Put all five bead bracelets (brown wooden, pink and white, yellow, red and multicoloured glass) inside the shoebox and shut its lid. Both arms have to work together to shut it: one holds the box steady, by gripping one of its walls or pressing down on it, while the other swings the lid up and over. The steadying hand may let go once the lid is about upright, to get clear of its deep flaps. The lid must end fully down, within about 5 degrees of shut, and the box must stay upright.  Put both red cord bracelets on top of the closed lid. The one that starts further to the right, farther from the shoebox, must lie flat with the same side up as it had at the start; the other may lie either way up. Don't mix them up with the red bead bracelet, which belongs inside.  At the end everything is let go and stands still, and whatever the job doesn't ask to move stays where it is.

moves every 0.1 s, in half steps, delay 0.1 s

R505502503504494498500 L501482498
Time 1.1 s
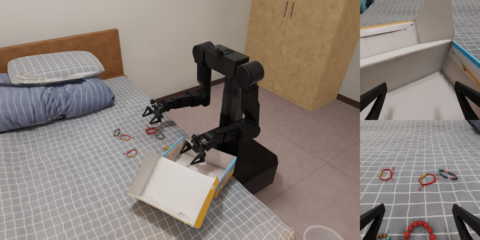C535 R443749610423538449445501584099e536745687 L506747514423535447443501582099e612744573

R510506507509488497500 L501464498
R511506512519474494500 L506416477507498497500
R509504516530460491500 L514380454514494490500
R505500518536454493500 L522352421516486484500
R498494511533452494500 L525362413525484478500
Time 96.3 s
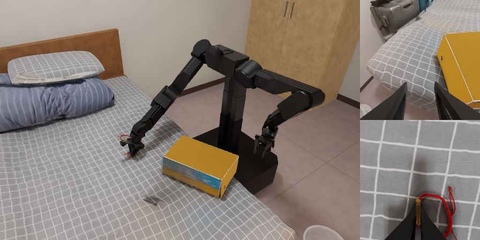C535 R427775550473593476437501577005e475705626 L600733505450538422416502554039e635648503

R532422488498490503496
R562394477498480503496
R597384457492462504496
R615384452492452504496
R629402457492444504496
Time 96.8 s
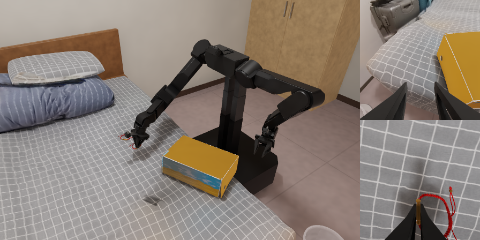C535 R439756549478594475427501568005e473708634 L600733505450538422416502554039e635648503

R634418463495440504496
R640434469496438502496
R645440468497436501496
R647450469497438501496e489470478
R650452464497440501496e490460462
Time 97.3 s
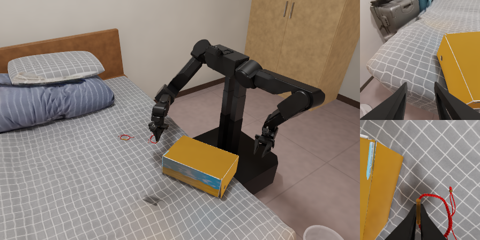C535 R471740542494594467403502523005e472708635 L600733505450538422416502554039e635648503

R644454462497440508496
R649458459494446501496
R666482455496454499496
R662496460496464499496e533476423
R631518471497480501496e528476437
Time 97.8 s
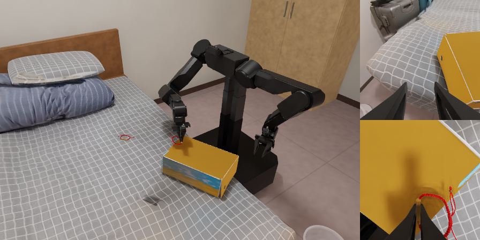C535 R505736535508594467402502482005e474704625 L600733505450538422416502554039e635648503

R596530480500488507496
R554522481498494503496
R537522489
R515524496501500498520e501490488
R509516497500500500520e498484489
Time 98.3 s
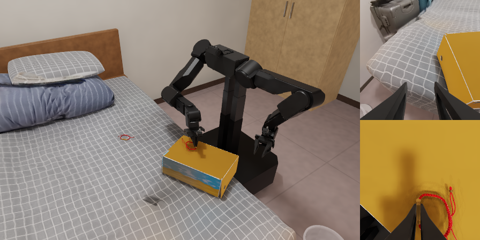C535 R522742532510594466403501475007e479702617 L600733505450538422416502554039e635648503

R501504498502498504516
R493490493
R494490491
R494492491
R497494493
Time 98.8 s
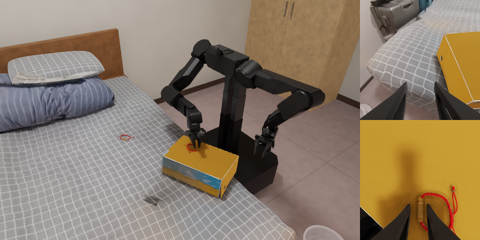C535 R523744532510594467403501474023e479701616 L600733505450538422416502554039e635648503

R499498497
R502498497
R502498497
R502498497
R504496498
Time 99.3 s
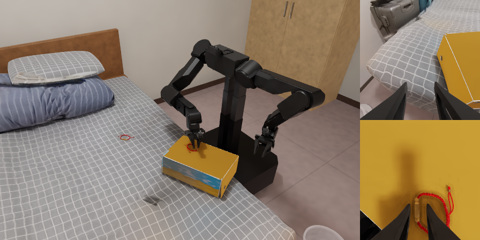C535 R522744532509594467403500475023e479701616 L600733505450538422416502554039e635648503

R506498499
R503498499
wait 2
R496482502
R491464506
R452440525497504501500
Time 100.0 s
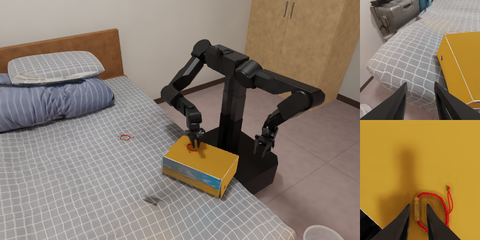C535 R521742532508594468403500475023e477699617 L600733505450538422416502554039e635648503

R421426548496506499500e424438552
R378444569498518499500e408436582
R355462575500524507500
R374486582500528500500
R382494582501530498500
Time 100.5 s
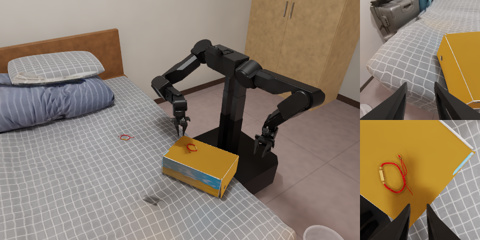C535 R498729543503594466401499488023e463689630 L600733505450538422416502554039e635648503

R376504583502532497500e452472603
R373512583502536497500e459468600
R365516585504538505505
R372520582502538501505
R376530580501538498500
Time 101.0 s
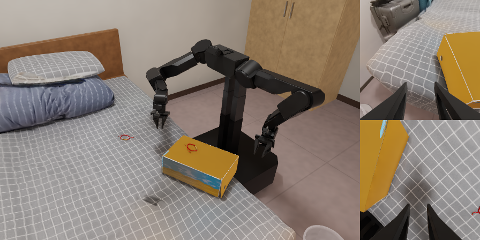C535 R467731560494594468402500518026e454684652 L600733505450538422416502555039e635648503

R368544584505542496500
R368564591508544496500e496504570
R369568590506542495500
R372576592508538496500
R374586593508536496500
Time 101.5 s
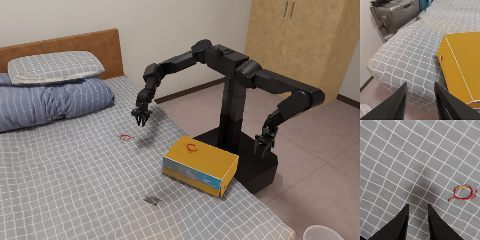C535 R437737575485594470411500546027e452683665 L600733505450538422416502555039e635648503

R387606588506530495500
R397618585505526496500
R437626568508518496500
R474626545508512496500
R507596514504504493500e521550480
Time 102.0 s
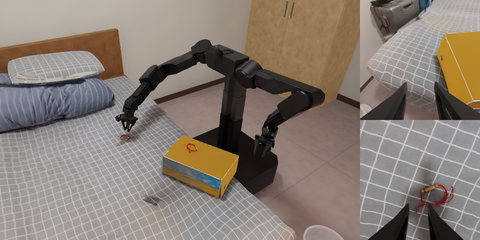C535 R414758589480594474421500561027e454688669 L600733505450538422416502555039e635648503

R520572506504500493500e518542484
R509540511
R498522518
R501516513
R504514512
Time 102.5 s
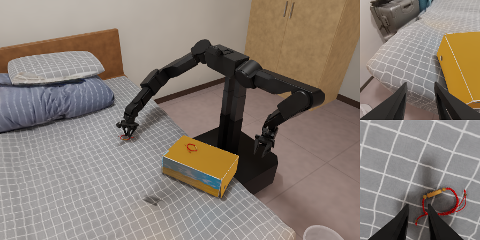C535 R415768588482595475421501561027e456694665 L600733505450538422416502555039e635648503

R505514511
R505514511
R505514511
R503512509
R500504507
R498500503
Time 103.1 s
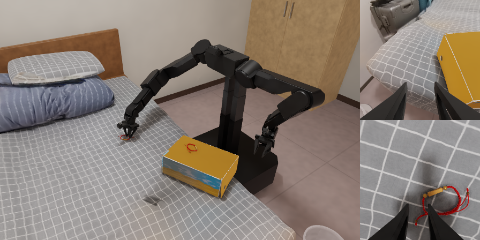C535 R416770589482595476421501561027e457694666 L600733505450538422416502555039e635648503

hold
R497506505
R494510508
R493516510
R495516511
R493516510
